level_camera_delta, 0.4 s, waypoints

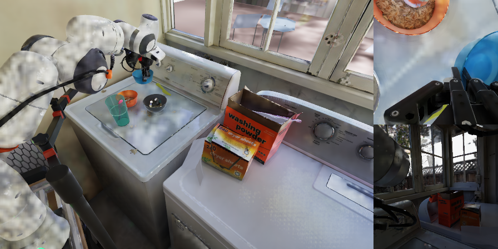R -234 572 1014, -23 96 17, -28 -23 93, 3. Camera 685, 0 67 74, 100 0 0

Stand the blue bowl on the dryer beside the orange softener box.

R561442342499501500497
